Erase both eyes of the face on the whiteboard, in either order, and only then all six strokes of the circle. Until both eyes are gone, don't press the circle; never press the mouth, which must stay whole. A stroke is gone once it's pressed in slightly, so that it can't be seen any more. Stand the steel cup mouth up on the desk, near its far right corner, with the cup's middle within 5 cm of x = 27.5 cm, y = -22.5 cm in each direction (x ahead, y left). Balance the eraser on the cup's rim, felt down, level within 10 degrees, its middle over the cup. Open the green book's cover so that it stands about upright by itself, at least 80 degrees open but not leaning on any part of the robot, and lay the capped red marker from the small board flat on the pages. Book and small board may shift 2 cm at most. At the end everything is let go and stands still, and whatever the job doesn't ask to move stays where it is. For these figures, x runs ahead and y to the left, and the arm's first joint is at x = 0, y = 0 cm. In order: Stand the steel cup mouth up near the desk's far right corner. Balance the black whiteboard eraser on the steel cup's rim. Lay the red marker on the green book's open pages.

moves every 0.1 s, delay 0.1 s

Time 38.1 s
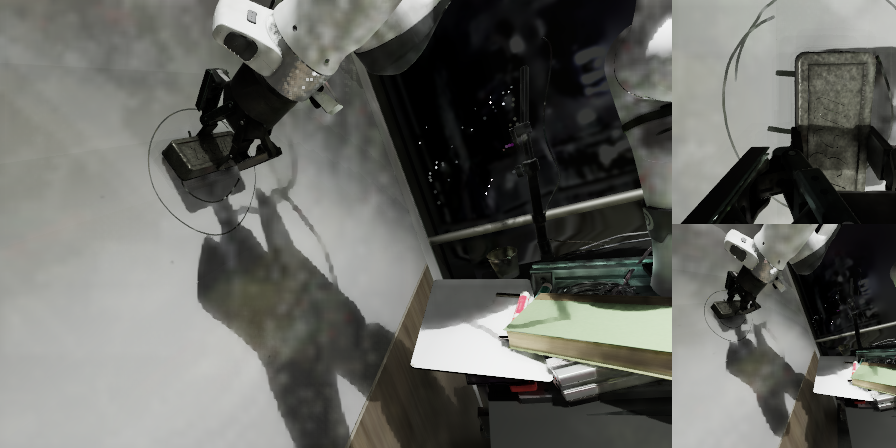C510 R457481377416520550519598492049e619434350

R490503505
R492502505
R493502504
R493502504
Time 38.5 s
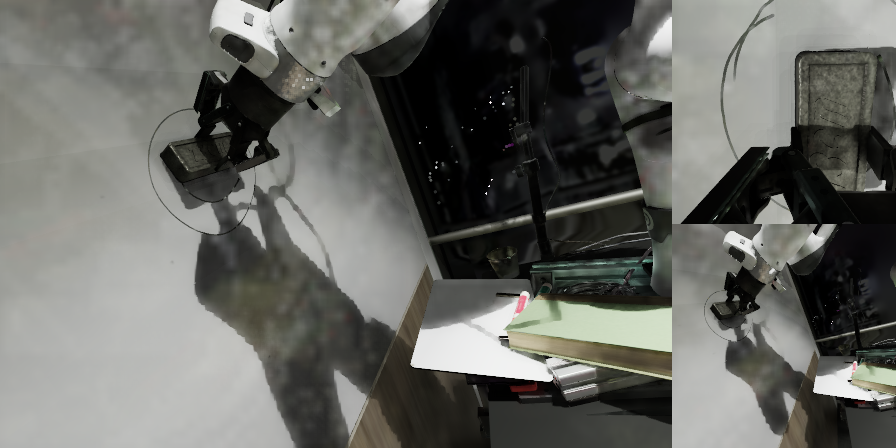C510 R456481377416521550519598491049e618434350

R501501501499501500490
R509501497
R517496500488500506490
R526492502477500511490
R530486511464500518490
R532481519455500523490
R526482520456500523490
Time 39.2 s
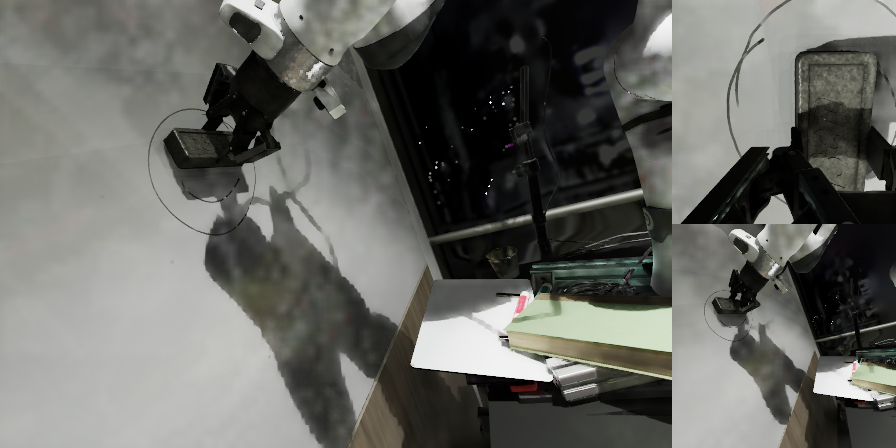C510 R459479380413523544510595470049e621434351

R518486519459500520490
R506492510471500514490
R495495503482500508490
R489498497490499505490
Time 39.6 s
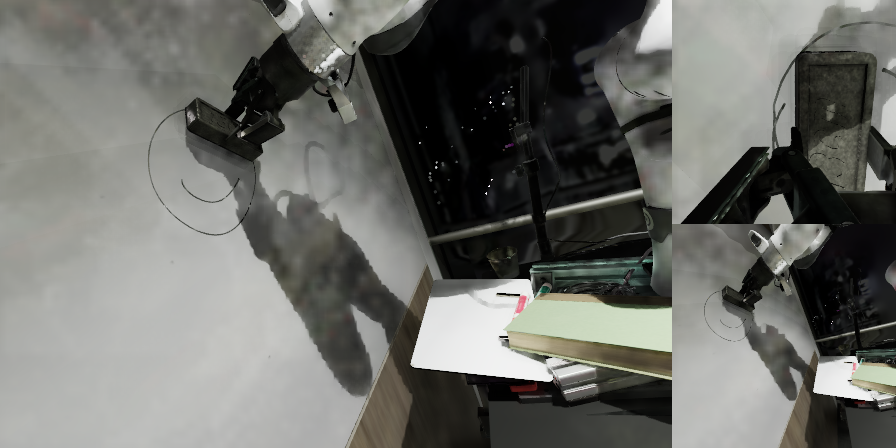C510 R464474389410521538493580440049e626434356

R485500495494498503490
R487501495496498502490
R490501496497499501490
R491502495497499501490
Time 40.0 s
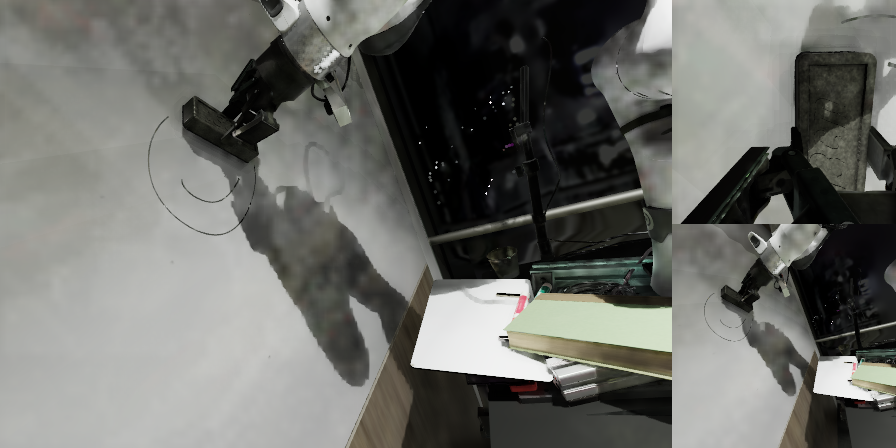C510 R462474389409520536492577437049e625434358

R492504495497499501490
R500508490497499501490
R507511486497500501490
R504512466497500501490
R500510449497500501490
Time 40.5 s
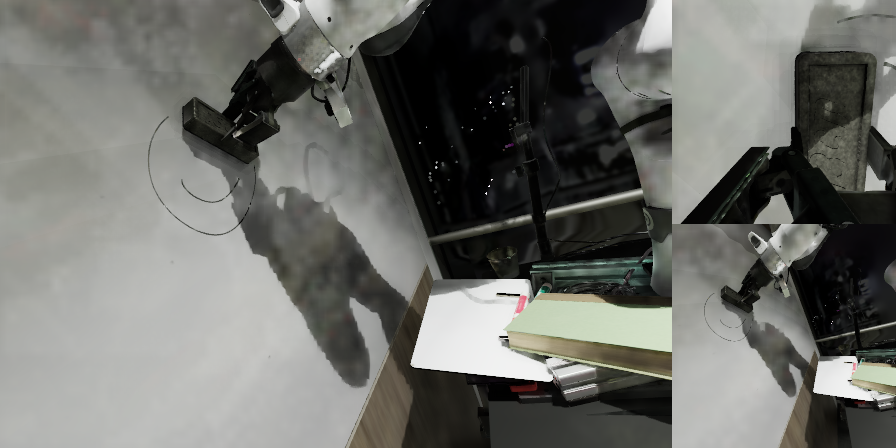C510 R462475388409521536493577437049e624434358

R487505434497501502490
R477502429
R474502450
R473503472
